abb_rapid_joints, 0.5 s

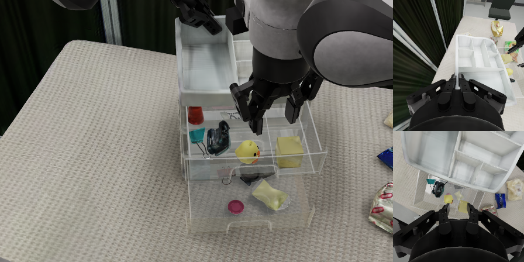R joints 125 -64 -79 -132 -68 99 -1, 412 12 213, 6 -2 -100, 57 -82 5, 46. L joints -9 9 9 -122 -52 130 64, 593 147 231, 18 -58 -79, -96 -28 0, 5. Camera -130 0 769, 65 16 -74, 23 -97 0
T_ROB_R: MoveAbsJ [125.4,-64.4,-79.5,-132.3,-67.8,99.0,-1.4], vmax, fine, tool0;
T_ROB_R: g_MoveTo 46.4;
T_ROB_L: MoveAbsJ [-8.6,9.4,8.7,-122.2,-52.4,130.2,64.4], vmax, fine, tool0;
T_ROB_L: g_MoveTo 5.0;

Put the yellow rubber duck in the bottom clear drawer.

T_ROB_R: MoveAbsJ [130.9,-66.2,-82.2,-129.5,-67.1,99.1,-9.8], vmax, fine, tool0;
T_ROB_R: g_MoveTo 46.3;
T_ROB_L: g_MoveTo 0.2;
